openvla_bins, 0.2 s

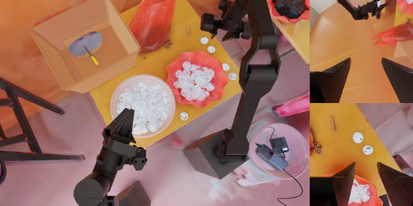R 247 -255 789, -13 27 95, 98 16 9, 42. L -68 26 508, 35 -93 11, -32 -2 95, 60. Camera 796, -1 -25 -97

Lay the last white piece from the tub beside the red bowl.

done
